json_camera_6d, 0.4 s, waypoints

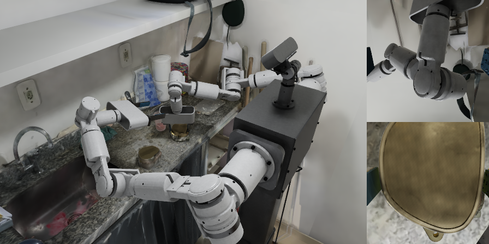R -22 40 1528, 5 53 85, 100 0 -5, 86. L -120 -51 1236, 71 -15 69, -66 -51 56, 94. Camera 948, 0 -83 -56
{"right": {"position": [-0.022, 0.040, 1.528], "rotation": [0.025, -0.847, 0.530, 0.999, -0.002, -0.052], "gripper": 0.086}, "left": {"position": [-0.120, -0.051, 1.236], "rotation": [-0.266, 0.847, 0.460, -0.656, -0.509, 0.558], "gripper": 0.094}}

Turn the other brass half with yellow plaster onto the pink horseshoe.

{"right": {"position": [-0.021, 0.028, 1.516], "rotation": [0.029, -0.847, 0.530, 0.998, 0.000, -0.055], "gripper": 0.094}, "left": {"position": [-0.120, -0.050, 1.237], "rotation": [-0.266, 0.848, 0.457, -0.654, -0.508, 0.561], "gripper": 0.094}}
